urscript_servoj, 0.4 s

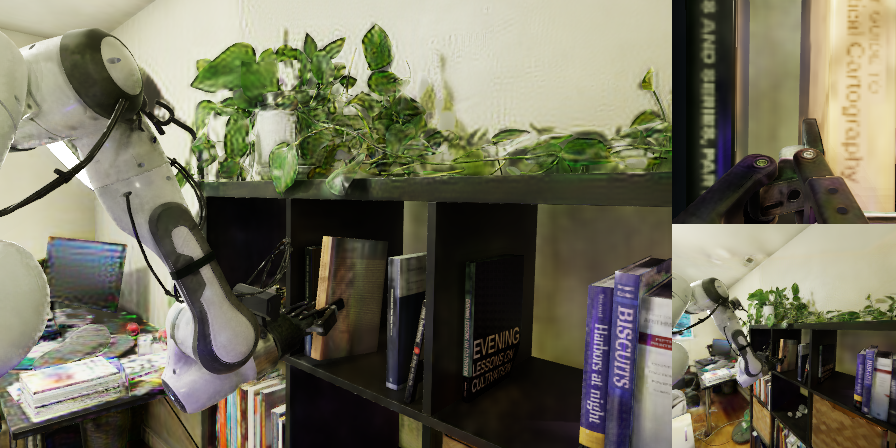R joints 55 39 -27 -128 -139 96 1, 668 180 123, 95 -9 29, -10 -99 2, 29. Camera 23 -448 346, 72 69 -7, 70 -72 1
servoj([0.9613, 0.6826, -0.4781, -2.2320, -2.4264, 1.6771, 0.0117])
rq_move(170)

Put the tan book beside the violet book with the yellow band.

servoj([0.9835, 0.6563, -0.4999, -2.2402, -2.4213, 1.6559, 0.0158])
rq_move(255)
